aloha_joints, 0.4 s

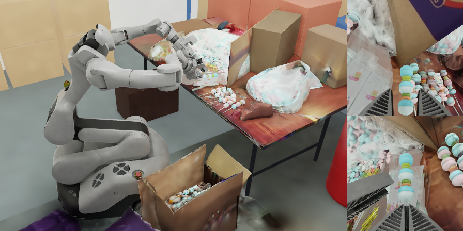R joints 48 -31 -105 -117 156 16 -40, 559 191 702, 51 57 -65, 10 -79 -61, 2. L joints 32 74 5 -118 -150 34 53, 593 227 730, 67 -36 -65, 12 -81 57, 38. Camera 165 -1605 1674, 11 82 -56, 99 -13 0
[0.553, 1.296, 0.079, -2.058, -2.610, 0.591, 0.928, 0.31, 0.842, -0.544, -1.834, -2.048, 2.730, 0.273, -0.698, 0.02]

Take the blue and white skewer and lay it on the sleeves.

[0.546, 1.298, 0.083, -2.061, -2.610, 0.591, 0.929, 0.31, 0.842, -0.544, -1.828, -2.052, 2.730, 0.273, -0.696, 0.02]
